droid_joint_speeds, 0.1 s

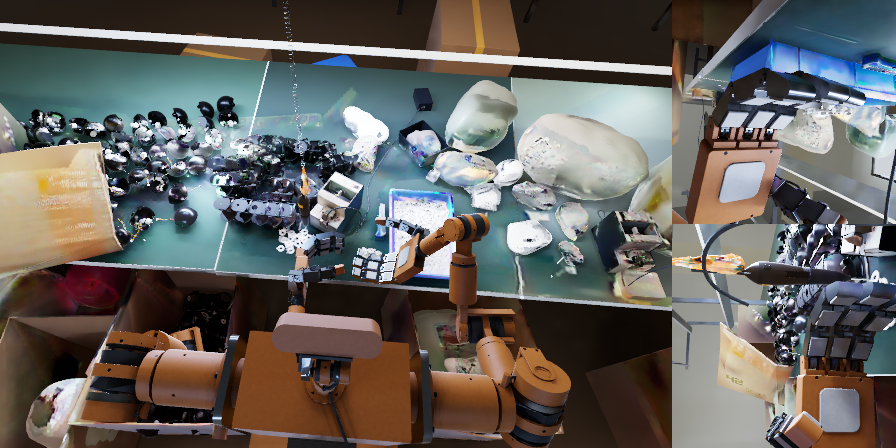R joints 142 -86 -97 -81 33 124 123, 506 -109 215, 34 85 39, 67 -52 53, 114, tips -130 -32 146, -229 -163 107, -204 -195 105, -175 -220 94. L joints -95 -88 -23 94 78 -67 7, 414 -10 163, -9 -99 15, 63 -17 -76, 111, tips -132 43 141, -203 167 113, -179 197 109, -150 222 99. Camera -100 -12 1269, 52 2 -86, 8 -100 2

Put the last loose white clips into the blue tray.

[-0.06, 0.04, 0.10, -0.10, -0.01, 0.00, 0.11, 0.00, 0.000, 0.000, 0.000, 0.000, 0.000, 0.000, 0.000, 0.000, 0.000, 0.000, 0.000, 0.000, 0.00, 0.00, 0.00, 0.00, 0.00, 0.00, 0.00, 0.09, 0.000, 0.000, 0.000, 0.000, 0.000, 0.000, 0.000, 0.000, 0.000, 0.000, 0.000, 0.000]
